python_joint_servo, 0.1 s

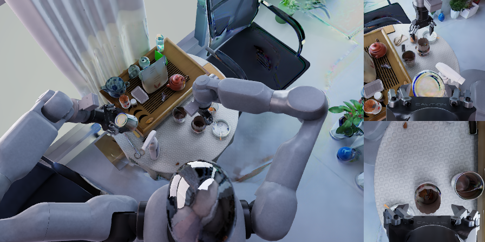R joints 42 64 -88 95 18 -20 -64, 448 -64 124, 1 0 -100, 74 67 1, 87. L joints 57 36 -19 -116 -75 9 53, 354 235 332, 14 -56 -82, -97 -24 0, 70. Camera -10 46 1311, 35 -2 -94, -1 -100 2
right.servo_j([0.738, 1.117, -1.541, 1.652, 0.311, -0.347, -1.118])
right.gripper.move(0.087)
left.servo_j([0.999, 0.630, -0.324, -2.033, -1.306, 0.152, 0.917])
left.gripper.move(0.070)

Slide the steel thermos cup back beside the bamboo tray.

right.servo_j([0.693, 1.130, -1.560, 1.631, 0.293, -0.346, -1.083])
right.gripper.move(0.088)
left.gripper.move(0.050)
